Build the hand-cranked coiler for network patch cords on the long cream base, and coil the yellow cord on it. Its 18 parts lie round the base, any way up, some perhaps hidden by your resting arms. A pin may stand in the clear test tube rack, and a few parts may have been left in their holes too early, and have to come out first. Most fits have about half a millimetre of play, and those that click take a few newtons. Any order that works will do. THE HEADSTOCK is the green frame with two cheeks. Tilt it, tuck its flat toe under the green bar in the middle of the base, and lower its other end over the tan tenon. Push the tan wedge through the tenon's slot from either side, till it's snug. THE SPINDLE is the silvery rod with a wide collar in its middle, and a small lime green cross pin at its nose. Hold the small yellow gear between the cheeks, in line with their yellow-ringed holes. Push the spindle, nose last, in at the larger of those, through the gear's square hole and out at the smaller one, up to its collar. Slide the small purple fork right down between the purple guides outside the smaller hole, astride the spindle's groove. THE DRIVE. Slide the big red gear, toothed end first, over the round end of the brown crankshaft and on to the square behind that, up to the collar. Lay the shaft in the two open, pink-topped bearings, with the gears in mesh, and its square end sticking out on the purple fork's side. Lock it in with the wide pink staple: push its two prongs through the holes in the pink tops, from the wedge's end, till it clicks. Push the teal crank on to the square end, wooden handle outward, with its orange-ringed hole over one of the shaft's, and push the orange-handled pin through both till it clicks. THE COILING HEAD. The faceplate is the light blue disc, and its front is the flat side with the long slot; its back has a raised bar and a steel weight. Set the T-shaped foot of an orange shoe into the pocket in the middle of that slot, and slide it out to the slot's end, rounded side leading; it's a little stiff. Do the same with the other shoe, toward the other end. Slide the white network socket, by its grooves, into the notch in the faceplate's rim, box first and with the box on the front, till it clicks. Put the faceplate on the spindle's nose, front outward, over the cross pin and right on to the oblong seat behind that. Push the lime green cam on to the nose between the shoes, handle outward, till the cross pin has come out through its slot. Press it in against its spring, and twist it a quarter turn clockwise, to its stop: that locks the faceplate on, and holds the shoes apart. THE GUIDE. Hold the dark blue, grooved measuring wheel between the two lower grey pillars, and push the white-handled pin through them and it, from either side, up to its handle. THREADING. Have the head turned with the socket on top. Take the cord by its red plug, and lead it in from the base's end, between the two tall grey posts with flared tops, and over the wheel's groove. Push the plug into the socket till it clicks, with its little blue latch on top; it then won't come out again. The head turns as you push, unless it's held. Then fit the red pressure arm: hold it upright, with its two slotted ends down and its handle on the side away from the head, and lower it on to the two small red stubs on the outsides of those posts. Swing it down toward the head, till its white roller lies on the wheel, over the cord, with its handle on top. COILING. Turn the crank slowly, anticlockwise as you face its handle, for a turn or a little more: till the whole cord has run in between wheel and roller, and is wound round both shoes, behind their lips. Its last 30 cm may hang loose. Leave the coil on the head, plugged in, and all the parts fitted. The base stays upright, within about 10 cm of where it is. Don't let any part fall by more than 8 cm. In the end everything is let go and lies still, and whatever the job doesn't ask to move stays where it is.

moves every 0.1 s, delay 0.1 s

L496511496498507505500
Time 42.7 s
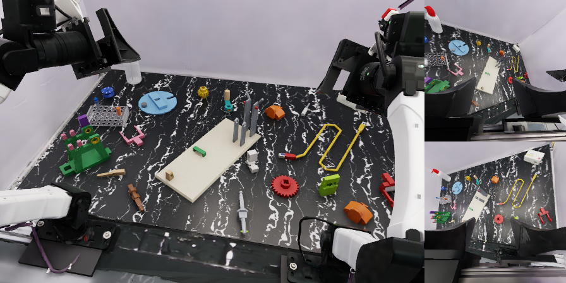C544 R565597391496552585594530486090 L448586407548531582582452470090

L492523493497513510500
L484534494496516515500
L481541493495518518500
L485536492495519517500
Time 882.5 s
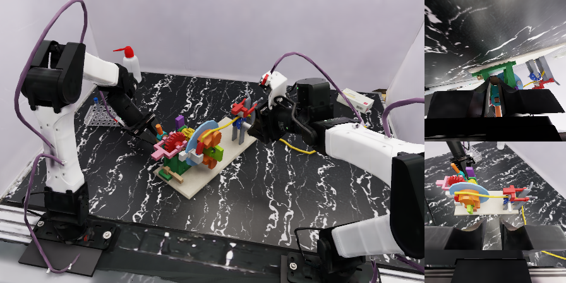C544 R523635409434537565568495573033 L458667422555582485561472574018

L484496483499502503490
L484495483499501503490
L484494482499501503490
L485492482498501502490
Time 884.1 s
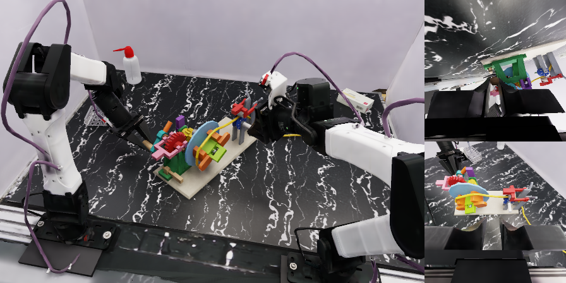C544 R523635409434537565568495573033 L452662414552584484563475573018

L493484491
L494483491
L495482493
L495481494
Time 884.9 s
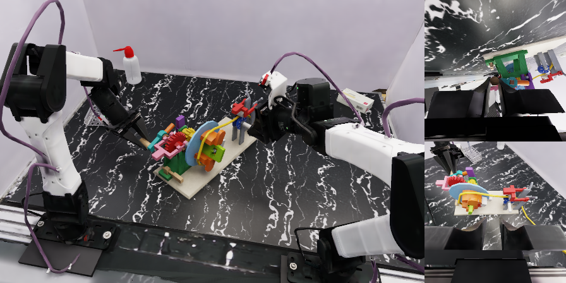C544 R523635409434537565568495573033 L451658412552584483563476574018

L499478498
L500478499
L501478500
L502478501
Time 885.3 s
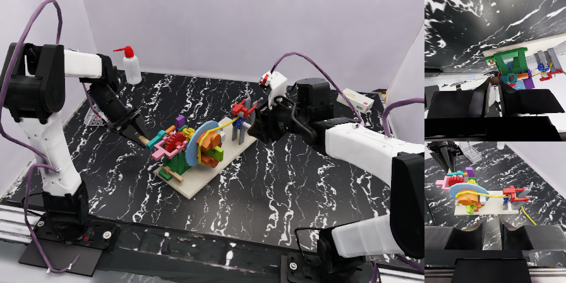C544 R523635409434537565568495573033 L450656412551584482563477574018

L503478503503500498490
L503478504503500498490
L503481504504500498490
L503483504504500498490
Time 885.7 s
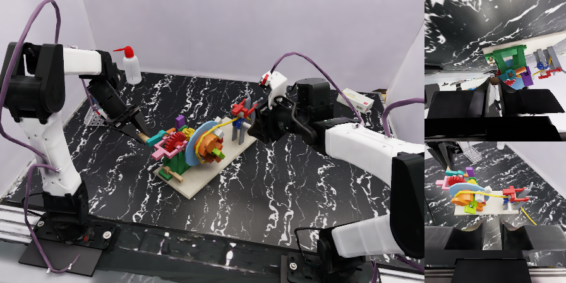C544 R523635409434537565568495573033 L450653413551584481563478574018

L502486504504500498490
L502487504504500498490
L502487504504500498490
L502487504504500498490
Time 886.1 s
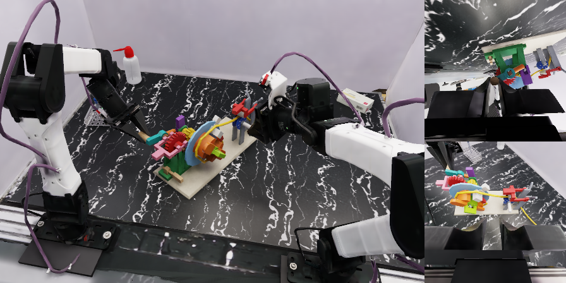C544 R523635409434537565568495573033 L450652413551584481563478574018

L502488503504500498490
L502491502503500498490
L501495501
L501498501
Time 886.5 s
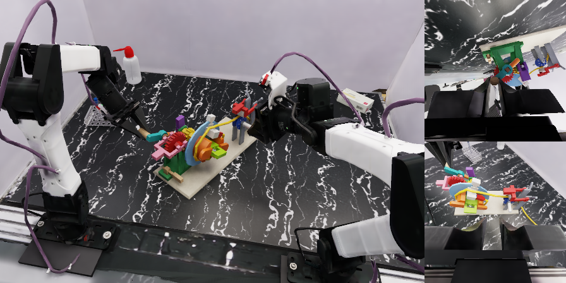C544 R523635409434537565568495573033 L451650414552584484564475573018

hold
hold
hold
hold
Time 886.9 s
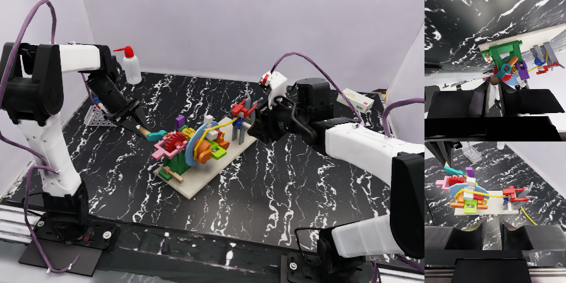C544 R523635409434537565568495573033 L451649414552584484564474573018

L501498500
L502496500499499499490
L503494502
L504493503
L505492504
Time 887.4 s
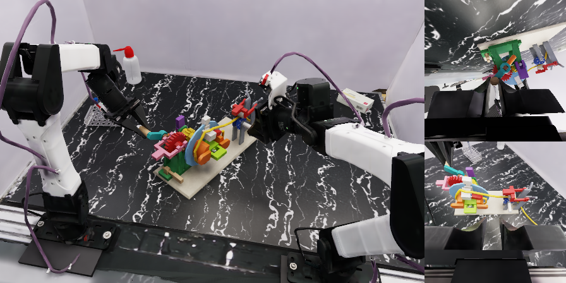C544 R523635409434537565568495573033 L452648414553584485563473573018

L505492504
L505493505
L505495504497499500490
L505497505496498501490
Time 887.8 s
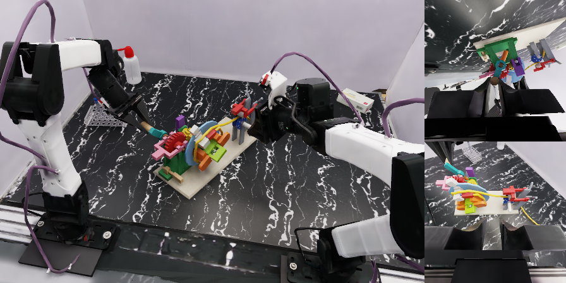C544 R523635409434537565568495573033 L453646416553584486564471572018

L505497505496498501490
L505497506496498501490
L505498506496499500490
L506499507497499500490
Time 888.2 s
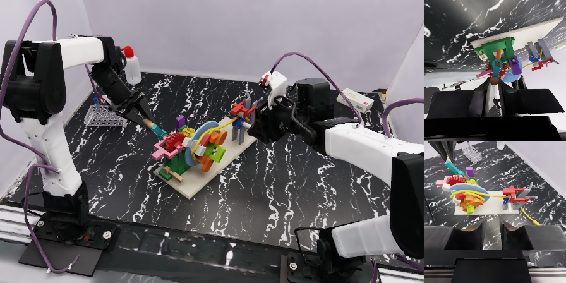C544 R523635409434537565568495573033 L455644418553584486564472572018

L506499508497499500490
L507499509
L508499510
L508500510
